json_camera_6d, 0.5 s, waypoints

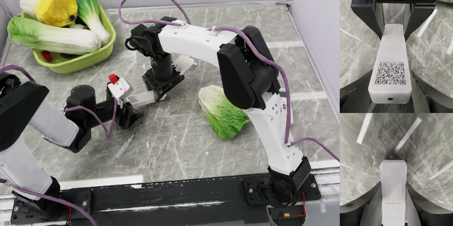R -43 -63 815, 6 43 90, 60 70 -38, 35. L -106 -23 792, 76 -36 54, 61 70 -39, 58. Camera 715, 0 -49 -87
{"right": {"position": [-0.043, -0.063, 0.815], "rotation": [0.799, -0.562, 0.216, 0.599, 0.704, -0.382], "gripper": 0.035}, "left": {"position": [-0.106, -0.023, 0.792], "rotation": [0.240, -0.623, -0.744, 0.605, 0.695, -0.387], "gripper": 0.058}}

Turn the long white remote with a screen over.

{"right": {"position": [-0.042, -0.060, 0.820], "rotation": [0.798, -0.563, 0.214, 0.599, 0.704, -0.383], "gripper": 0.031}, "left": {"position": [-0.106, -0.022, 0.792], "rotation": [0.239, -0.623, -0.745, 0.601, 0.697, -0.390], "gripper": 0.058}}
